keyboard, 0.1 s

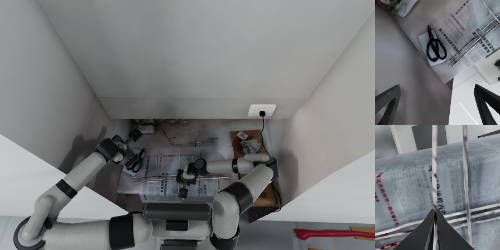R -29 1195 323, -5 99 -9, -98 -3 20, 3. L -283 896 377, 1 95 31, 73 21 -66, 89. Camera 1241, -2 87 50, 100 2 0

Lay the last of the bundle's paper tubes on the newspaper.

R> a5 f4 s15 k1 q2 x3
